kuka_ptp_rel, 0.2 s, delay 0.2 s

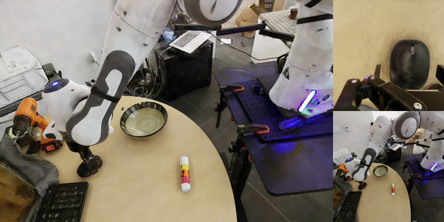R joints 2 69 3 -71 4 148 -40, 756 74 17, 13 10 -99, -62 78 0, 87. Camera 427 458 616, 2 -71 -70, -99 9 -12

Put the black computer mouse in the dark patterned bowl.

PTP_REL {A1 -0.07, A2 0.19, A3 0.15, A4 0.19, A5 0.01, A6 0.06, A7 -0.21}
GRIP(47.7)
